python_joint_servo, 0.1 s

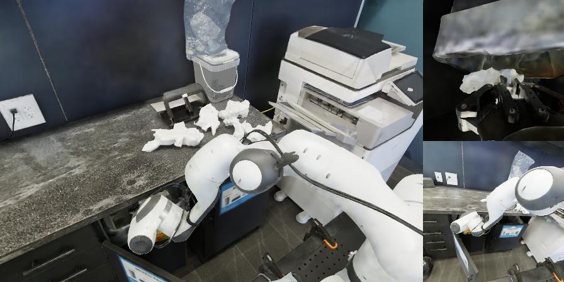R joints 19 77 25 -72 -120 119 131, 704 358 -151, 82 -29 -50, 31 95 -4, 21. Camera -33 499 737, 66 -42 -62, -53 -85 1
arm.servo_j([0.340, 1.352, 0.437, -1.253, -2.087, 2.075, 2.291])
arm.gripper.move(0.021)

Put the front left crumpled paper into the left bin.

arm.servo_j([0.357, 1.407, 0.422, -1.165, -2.143, 2.131, 2.283])
arm.gripper.move(0.000)
